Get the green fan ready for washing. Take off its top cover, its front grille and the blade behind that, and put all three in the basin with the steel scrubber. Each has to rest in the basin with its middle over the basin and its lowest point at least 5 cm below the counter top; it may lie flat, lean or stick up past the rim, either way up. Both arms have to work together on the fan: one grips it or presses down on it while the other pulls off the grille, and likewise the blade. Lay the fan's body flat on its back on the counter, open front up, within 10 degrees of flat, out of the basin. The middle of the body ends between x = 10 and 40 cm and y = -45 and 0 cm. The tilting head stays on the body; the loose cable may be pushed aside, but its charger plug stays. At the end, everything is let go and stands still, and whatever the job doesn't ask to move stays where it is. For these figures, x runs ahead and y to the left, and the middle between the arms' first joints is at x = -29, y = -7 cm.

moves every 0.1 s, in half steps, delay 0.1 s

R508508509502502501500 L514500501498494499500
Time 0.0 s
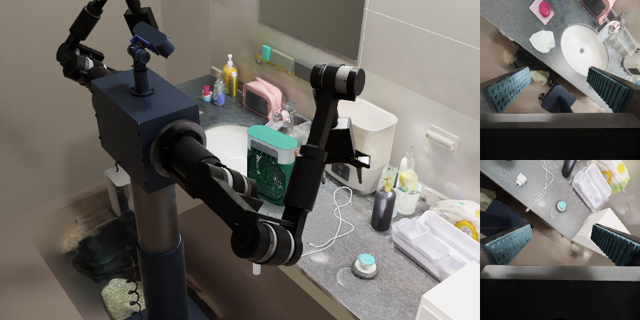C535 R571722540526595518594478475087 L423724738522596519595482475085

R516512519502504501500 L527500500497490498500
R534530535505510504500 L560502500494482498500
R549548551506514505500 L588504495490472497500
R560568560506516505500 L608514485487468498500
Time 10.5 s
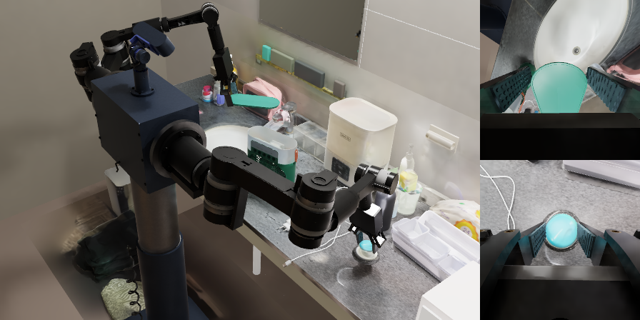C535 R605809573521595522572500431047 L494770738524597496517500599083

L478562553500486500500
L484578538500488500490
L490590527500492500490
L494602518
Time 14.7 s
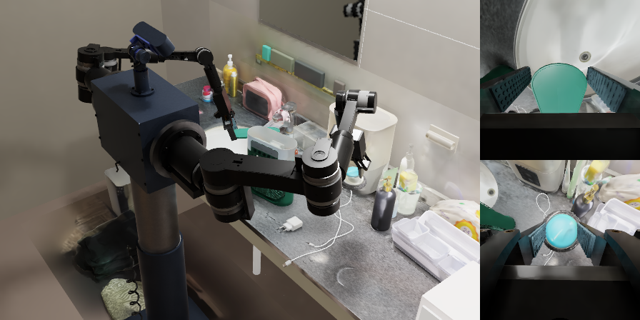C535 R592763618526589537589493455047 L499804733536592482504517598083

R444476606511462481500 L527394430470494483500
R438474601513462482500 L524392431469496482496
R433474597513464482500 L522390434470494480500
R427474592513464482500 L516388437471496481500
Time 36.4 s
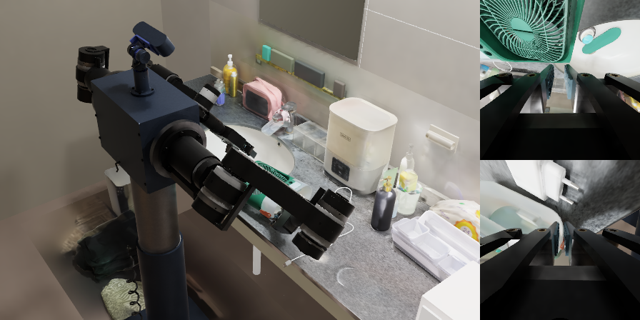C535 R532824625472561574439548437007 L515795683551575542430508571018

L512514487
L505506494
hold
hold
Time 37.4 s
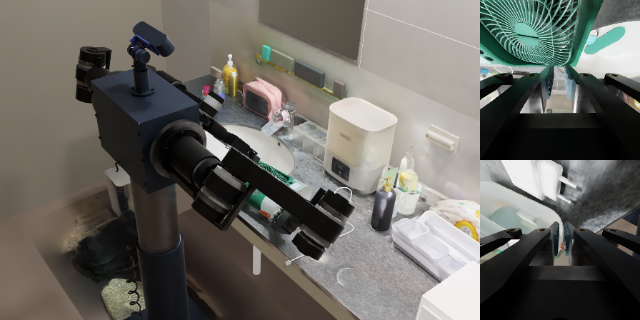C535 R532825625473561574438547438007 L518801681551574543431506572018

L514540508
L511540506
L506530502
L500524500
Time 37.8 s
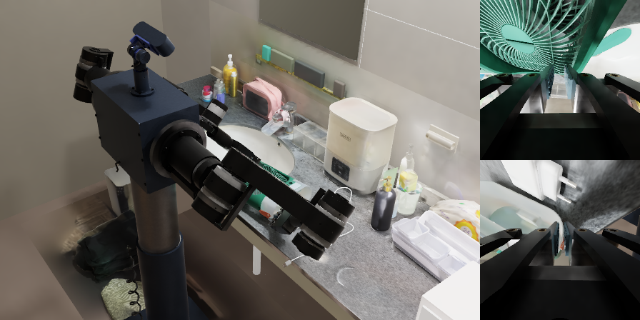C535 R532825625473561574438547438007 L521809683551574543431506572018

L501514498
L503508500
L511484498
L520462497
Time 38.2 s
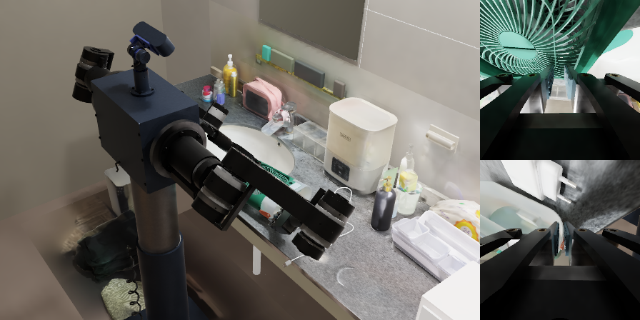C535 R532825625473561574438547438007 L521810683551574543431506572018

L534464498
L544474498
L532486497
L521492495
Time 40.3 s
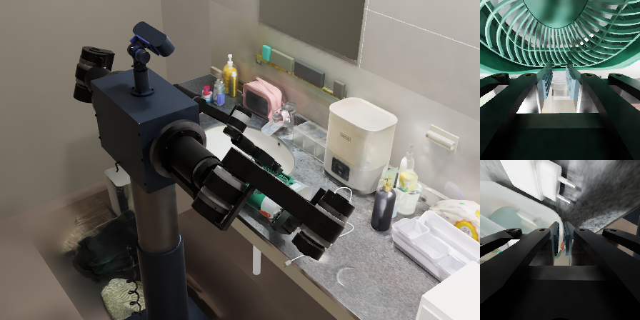C535 R532825625473561574437547438007 L539812682549574546432499573032

L502502501500500500518
L500502500500500500515
L500500500500500500515
L500500500499500502515
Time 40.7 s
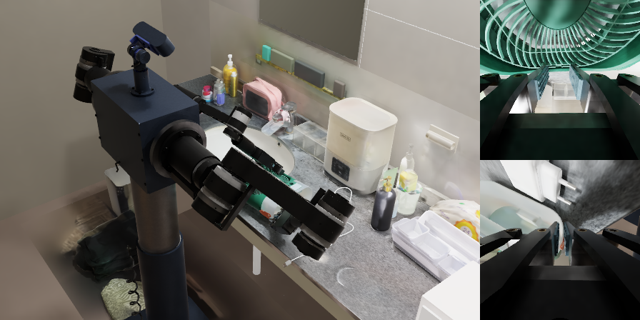C535 R532825625473562574437547438007 L539812682549574547432499573035

L500500500499500502515
L500498500500500500515
L500496500500500500515
L498488499500500500515
L500482500500500500515
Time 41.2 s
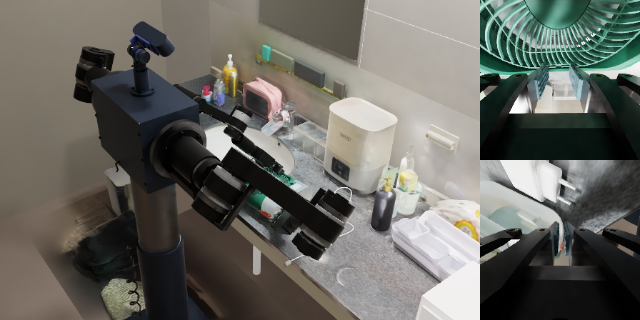C535 R532825625473562574438548438007 L539812682548575546432499573035

L500478500500500500515
L501474498500500500515
L500468500500500500515
L500462500500500500515
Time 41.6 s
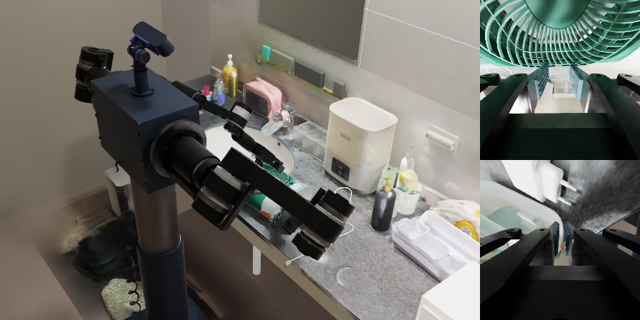C535 R532825625473562574438548438007 L539806682549574546432499573035

L502474501500500500515
L500488500500500500515
L500494500500500500515
L500498500500500500515
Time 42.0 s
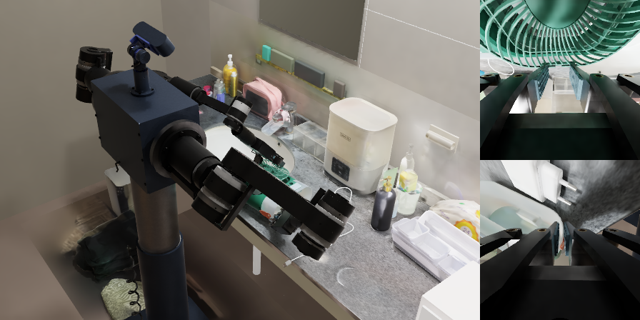C535 R532825625473562574438547438007 L539803682549574546432499573035

L500500500500500500515
L500500500499500502515
L496498512499498502515
L492496524500498500515
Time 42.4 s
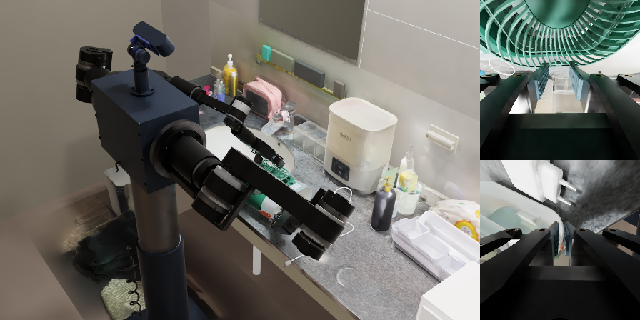C535 R532825625473562574438547438007 L539803682548575546432499573035

L485496551500500500515
L478494573500500500515
L472492591498498499515
L469492609497496500515
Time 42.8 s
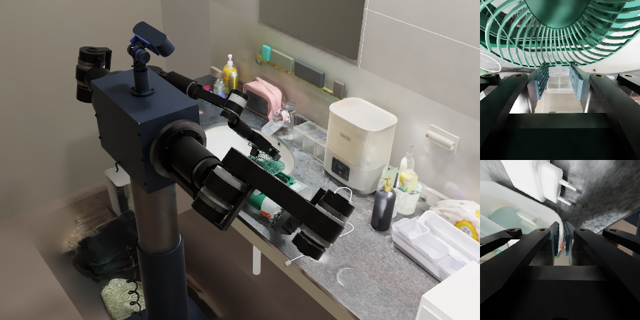C535 R532825625473562574438547438007 L534802696548574546431499573035

L466490614499496502515
L466490614500496500515
L468490611500498500515
L468490611499498502515
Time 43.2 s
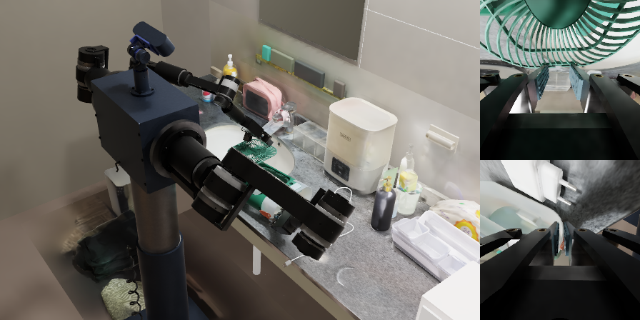C535 R532825625473562574438547438007 L527800720547575547430499572035

L466490609497496500515
L465490611498496499515
L467494605498498499515
L468498603497496500515
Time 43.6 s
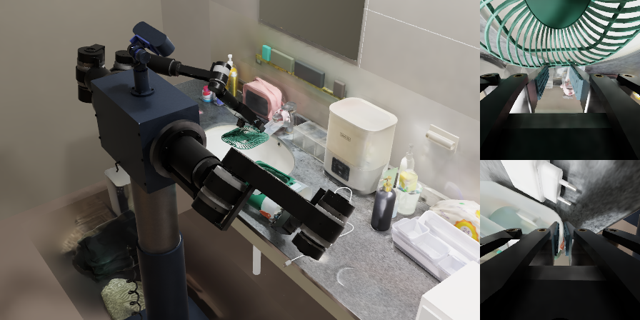C535 R532825625473562574438547438007 L520798743547575547430499571035

L471512596499496502515
L477522582500498500515
L480540570498498499515
L483554560498498499515
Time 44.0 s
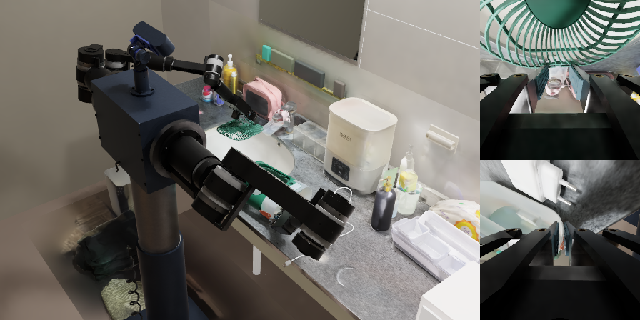C535 R532825625473562574438547438007 L516801758546575547429499570035

L487572548500498500515
L491582538500498500515
L494600525499500502515
L499614514497500500515
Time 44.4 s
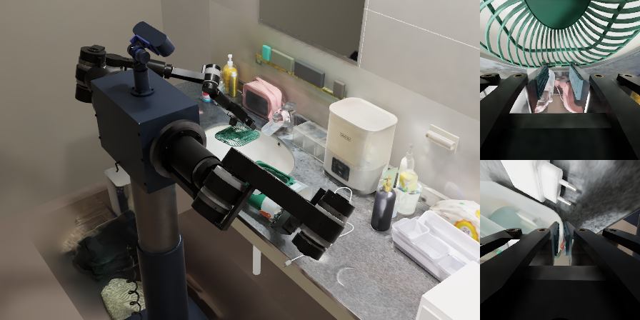C535 R532825625473562574438547438007 L513820769545576547428499570035

L502622507498500499515
L504622505500500500515
L505622504500502500515
L504616501500502500515
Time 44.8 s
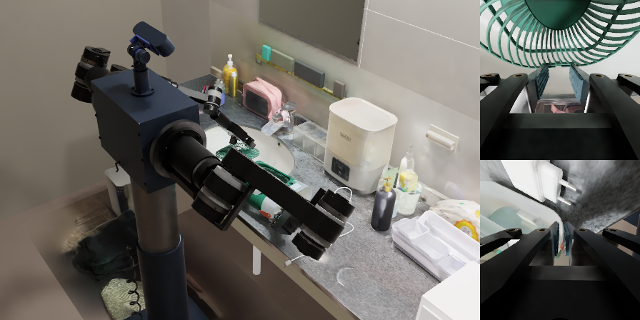C535 R532825625473562574438547438007 L514846771546575547428500570035

L502602501499500502510
L502584504499498502510
L504566498
L505550496
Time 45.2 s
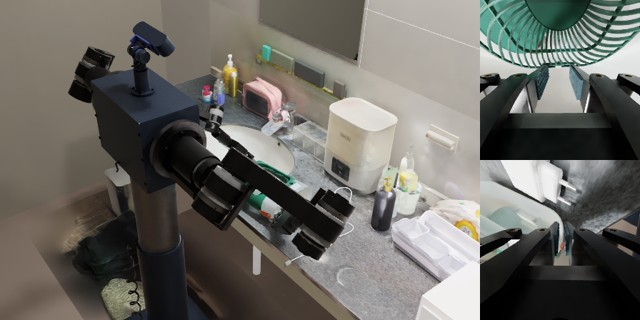C535 R532825625473562574438547438007 L514865772545576547428499569035

L502540497
L502532497
L504522498500500500492
L503514500500500500490
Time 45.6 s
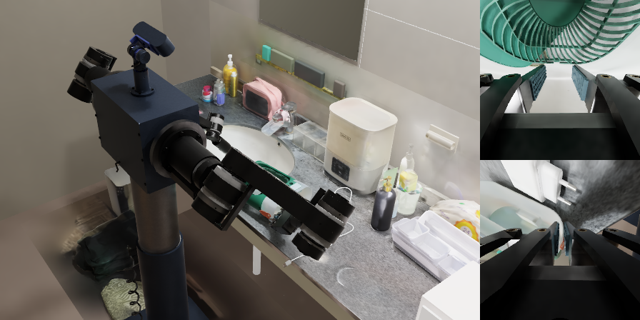C535 R532825625473562574438547438007 L514873772545576547428499569042

L503506500498500499492
hold
hold
hold
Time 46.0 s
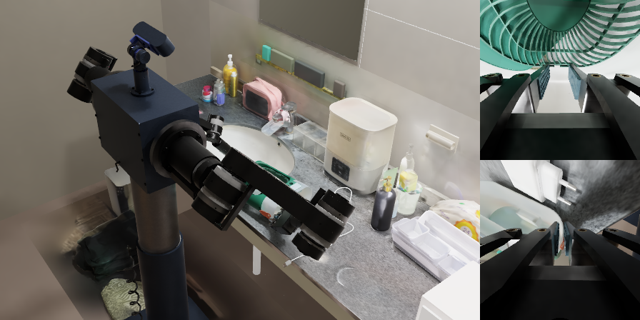C535 R532825625473562574438547438007 L514874771545576547428500570031

hold
L500490500
L497480500
L498458493500502500495
L493438492502504501495
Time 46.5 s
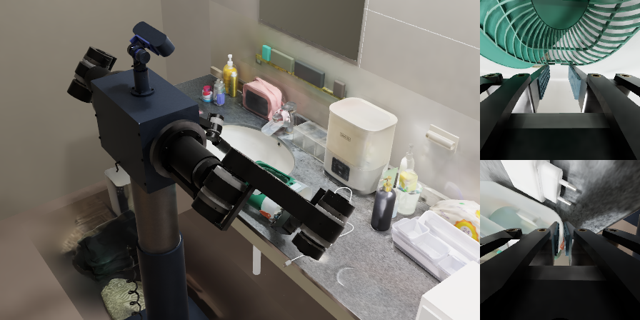C535 R532825625473562574438547438007 L514870770546576546429500570031

L489408482500510503495
L487390468499516504500
L486376462499518504500
L485372456498522503500
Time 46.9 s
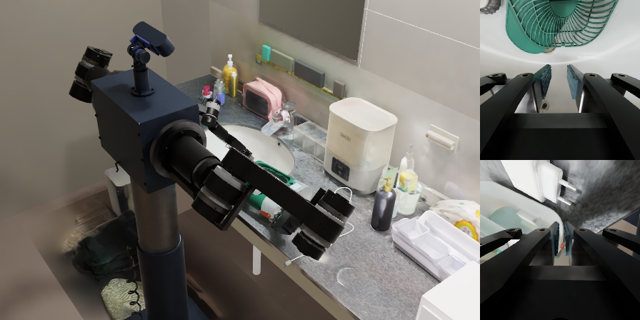C535 R532825625473562574438547438007 L512851764548577542436498577027

L485370456498522503500
L485370456499520504500
L487380450498522506500
L490384443496522505500
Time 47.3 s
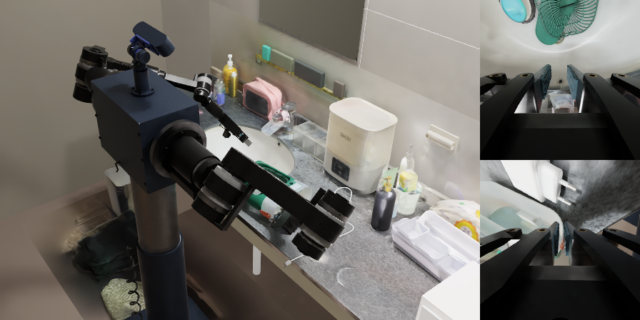C535 R532825625473562574438547438007 L509820752552580531453497588027

L493400432496524505500
L496414425498528506500
L500434413498528506508
L504446404498530506508
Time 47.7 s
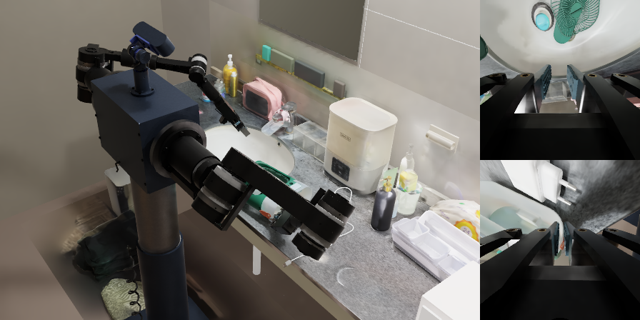C535 R532825625473562574438547438007 L508802736553583519472496596027

L507464390497534508515
L509478380497536508511
L510488373497536508516
L510494368498536509511
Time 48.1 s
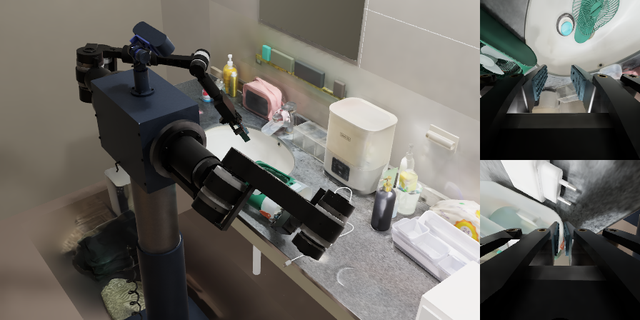C535 R532825625473562574438547438007 L510797711551586504498497600042

L512498370498536509516
L515498372497536508511
L520506385497528508511
L525512402498520506507
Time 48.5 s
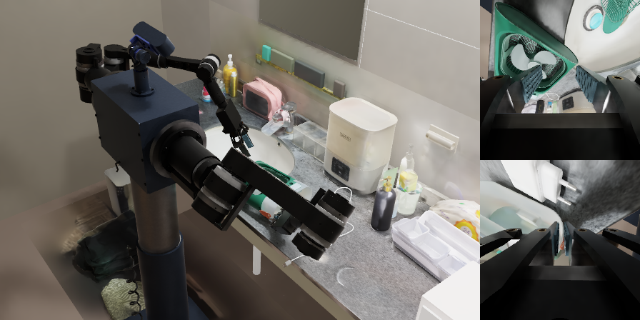C535 R532825625473562574438547438007 L513797684544589490524499597057

L533520422499512502505
L536528437
L530524453
L523518465
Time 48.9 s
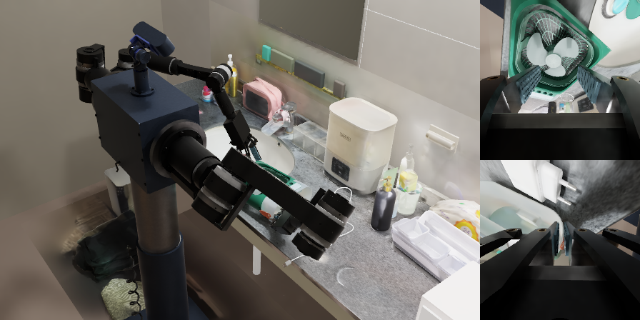C535 R532825625473562574438547438007 L519801672543590488529500596060

L514512481
L504504491
hold
hold
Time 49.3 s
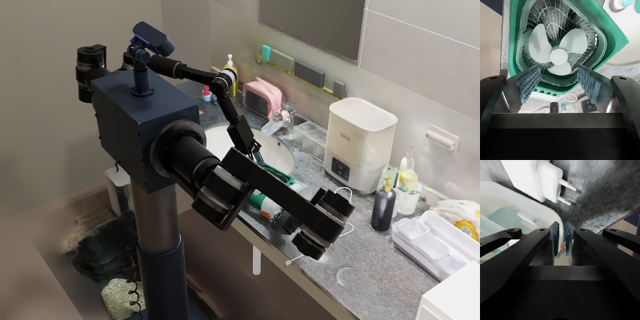C535 R532825625473562574438547438007 L521803668543590488529499596060

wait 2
L503508500
L506516499
L507532498500498500496
L510546497500494500500
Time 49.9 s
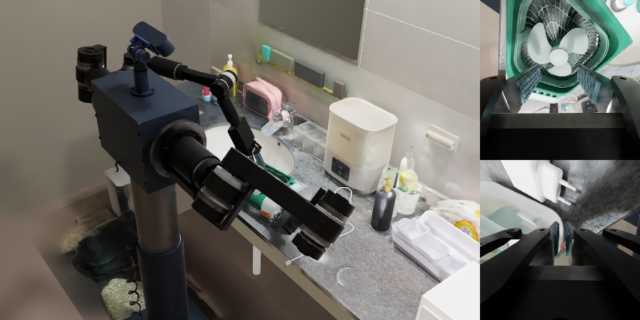C535 R532825625473562574438547438007 L522807668543590488528499596060

L510546497500496500495
L508542496500498500500
L505532496
L504526498
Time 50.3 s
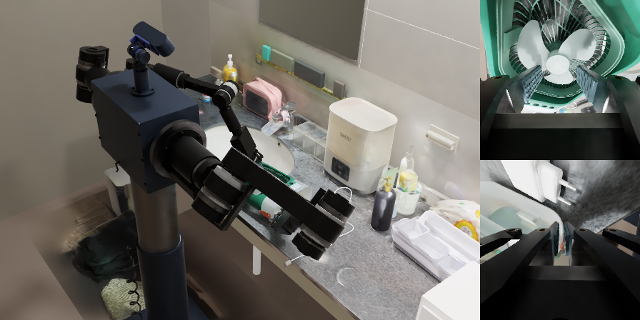C535 R532825625473562574438547438007 L524816668543590489526500597056

L503516500
L501508498
L500502500500500500474
L500500500500500500474
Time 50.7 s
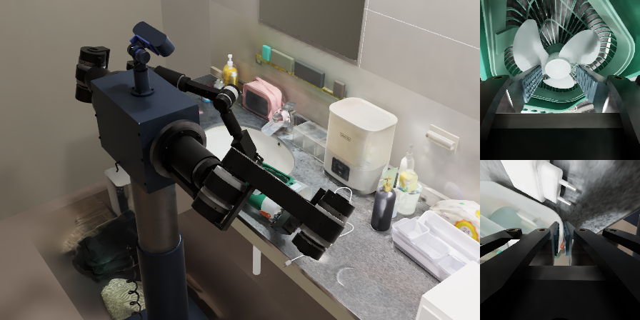C535 R532825625473562574438547438007 L525818668543590489525500597046

L500500500500500500484
L500500500500500500490
L500500500500500500490
L500500500500500500490
L500498500
L500494500
L500486500
L500480500
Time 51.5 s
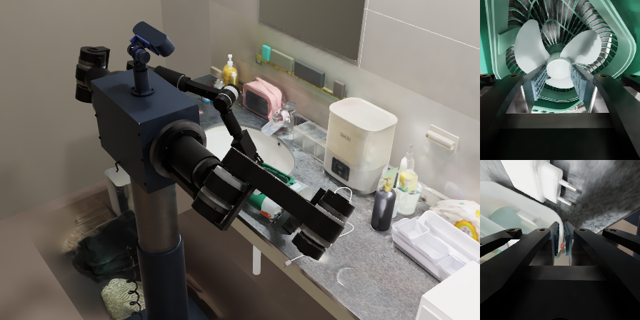C535 R532825625473562574437547438007 L525817667543590489525500597040

L500470500
L500464500
L502448501
L503436500
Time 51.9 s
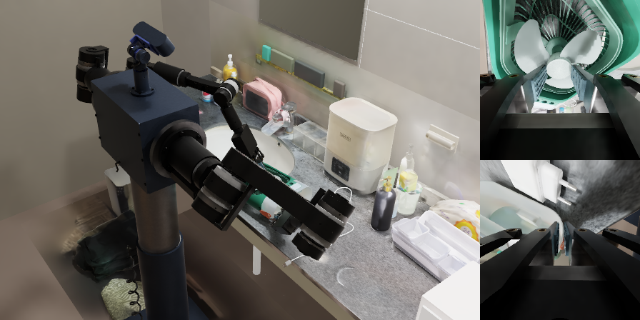C535 R532825625473562574437547438007 L525810668543589489525500597040

L501438498
L500442500
L500466500
L502484501
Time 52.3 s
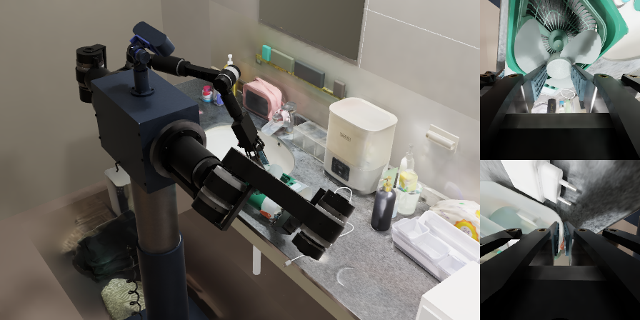C535 R532825625473562574437547438007 L526797668544589489525499597040

L500494500
hold
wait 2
L496498512500498500490
L492498524
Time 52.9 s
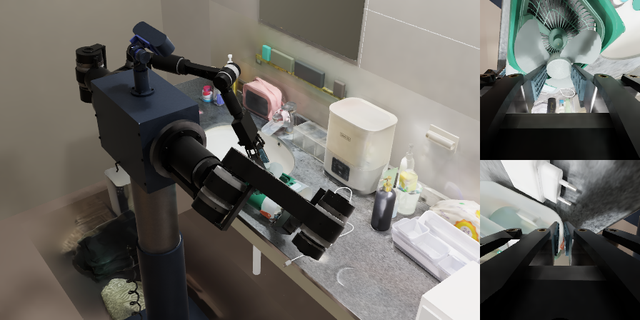C535 R532825625473562574437547438007 L525797668544589489525500597040

R500500500500500500514 L484494553500492500490
R500500500500500500507 L477492575500486500490
R500500500500500500519 L470490597500484500490
R500500500500500500513 L466488609500482500490
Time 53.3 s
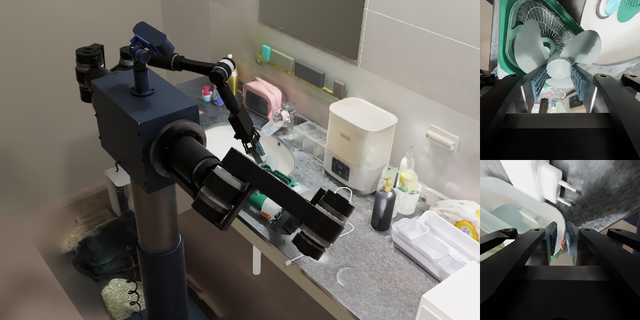C535 R532825625473562574438547438017 L520795683544589493517500599040

R500500500500500500509 L465488618500480500490
L464490613500482500490
R501498498 L464490613500482500490
R502498497 L465488611500482500490
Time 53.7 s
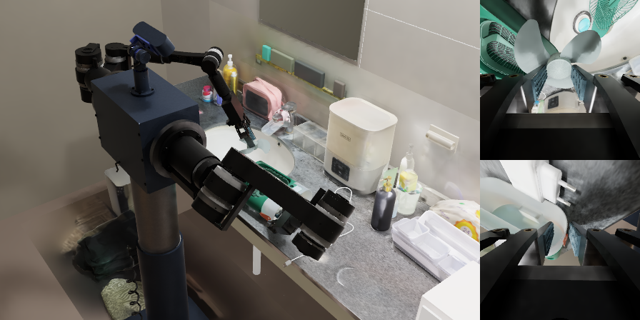C535 R532825625473562574438547438025 L513793707545589499503500600040

R507496490 L465488611500482500490
R512494484 L465488611498482499490
R518492476 L467498605498484499490
R520488473 L470510597500484500490
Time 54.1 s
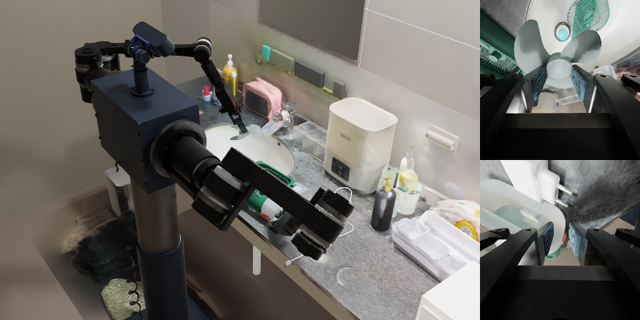C535 R533824622472562574438547437025 L505791730545589504492500600040

R521480471 L473526587500486500490
R520474473 L477538575500488500490
R521454475500500500511 L482556561500490500490
R521436478500500500511 L486570552500494500490
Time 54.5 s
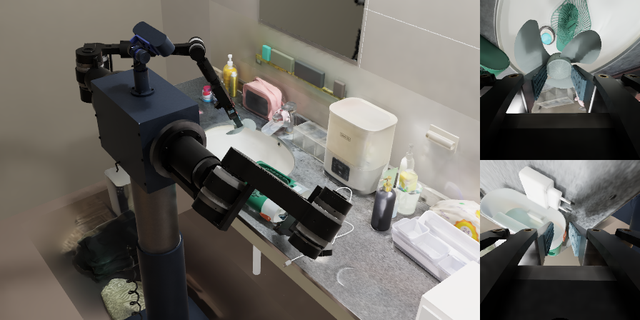C535 R537817616472561574438547437028 L501799746544589508483500598040

R523430479500500500517 L489590542500494500490
R521428481500500500512 L492604531
R516440485501500498513 L496616519
R514454488501500498508 L499624512
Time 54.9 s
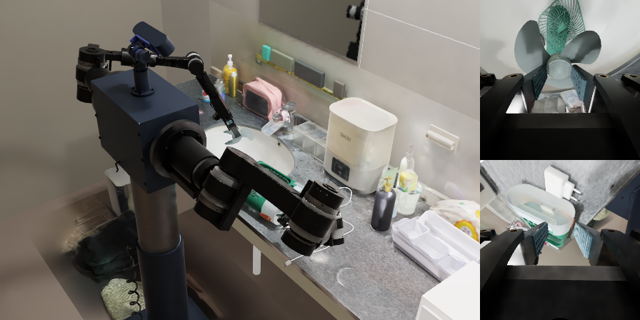C535 R541804613472561574437547438044 L499817754544589510480500598040

R509472494500500500505 L500630510
R505484496 L501632508
R501492498 L501624506
L502618504
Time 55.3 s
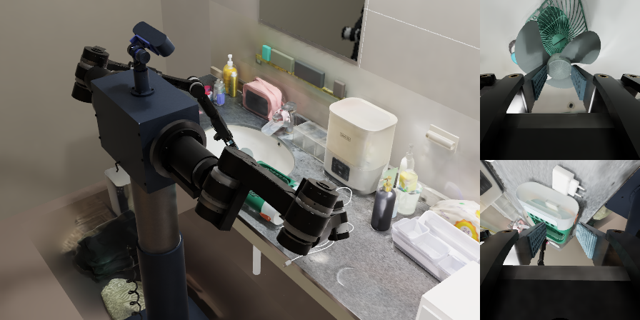C535 R542799612472561574437547438049 L499848757544589510480499598040

L502594504
L501572498
L502552497497500500505
L501540496
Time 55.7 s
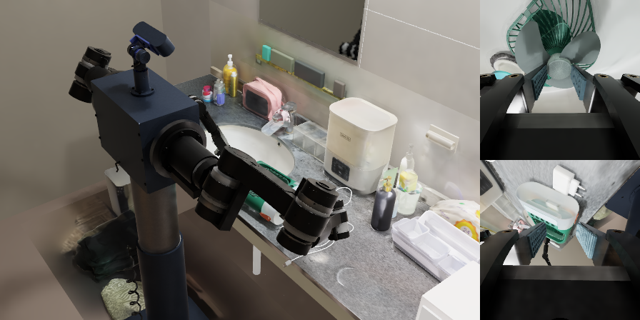C535 R542799612472561574437547438049 L499865758544590509480500598040

L501524496500498500521
L501512498500500500521
L501504498500500500516
L500502500500498500505
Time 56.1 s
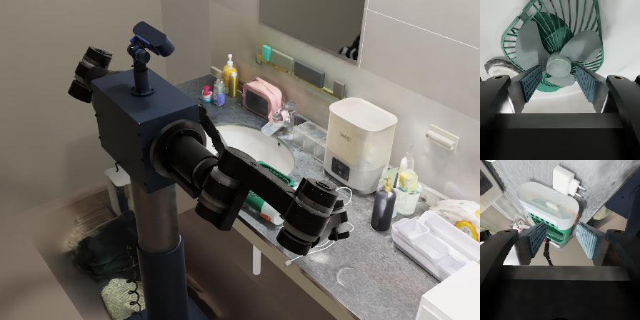C535 R542799612472561574437547438049 L499868758544590509479500598058

hold
hold
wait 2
L500488500
L498478499
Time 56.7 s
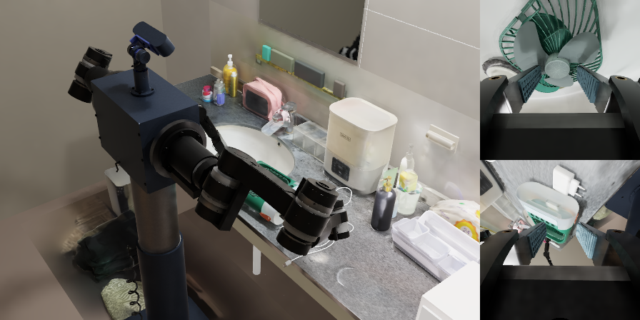C535 R542799612472561574437547438049 L499868757544590509479500598058

L495454496
L491434498
L484404495
L478384489
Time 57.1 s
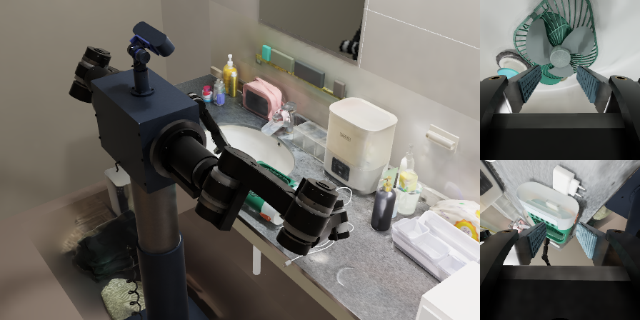C535 R542799612472561574437547438049 L497853756544589509479501598058

L477370483
L472364484
L476378489
L477392491
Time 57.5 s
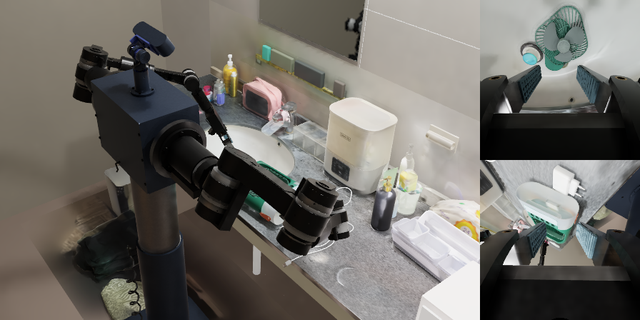C535 R542799612472561574437547438049 L492826752544589509479500598058

L482420494
L489444494
L494470498
L497490500
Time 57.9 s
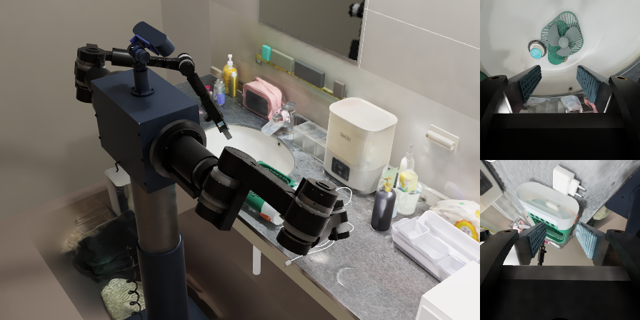C535 R542799612472561574437547438049 L490813751544589510479500598058

hold
hold
hold
hold
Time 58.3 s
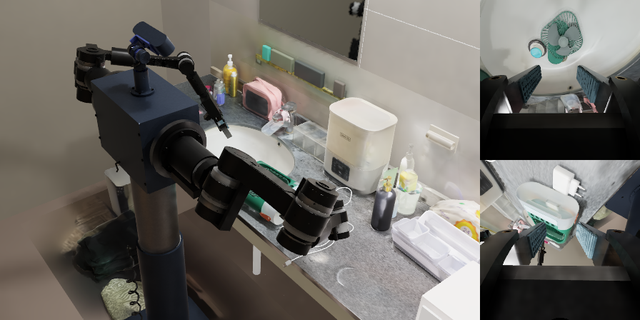C535 R542799612472561574437547438049 L489813751544589510479500598058

hold
hold
hold
hold
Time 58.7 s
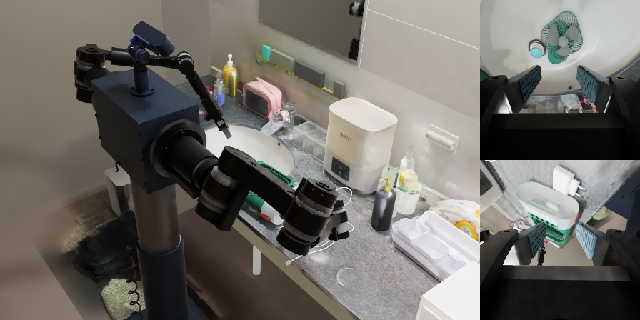C535 R542799612472561574437547438049 L489813751544589510479500598058

hold
hold
hold
hold
